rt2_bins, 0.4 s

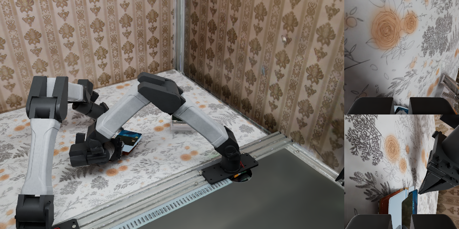R 276 -24 18, 80 -39 -45, 34 -32 88, 2. L 372 -56 22, -2 -73 -68, 0 -68 73, 0. Camera -630 252 762, 74 -39 -55, -47 -88 0

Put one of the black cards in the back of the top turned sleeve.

0 129 128 128 128 126 128 255 128 128 128 128 128 128 255
